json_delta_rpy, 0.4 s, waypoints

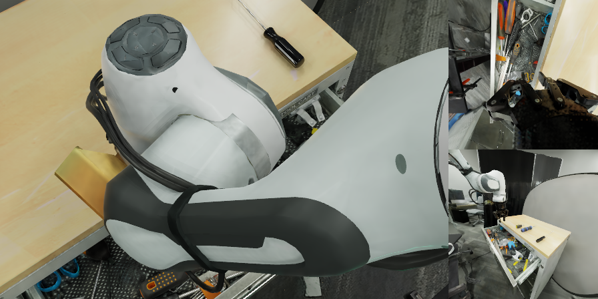R 526 157 64, 5 2 -100, 98 21 5, 42. Camera 228 276 767, 39 -29 -87, -60 -80 0

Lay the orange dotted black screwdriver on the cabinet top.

{"arm": {"position": {"x": -54.5, "y": 26.2, "z": -61.5}, "rotation": {"roll": -0.6, "pitch": -1.2, "yaw": -18.7}, "grip": 0.46}}
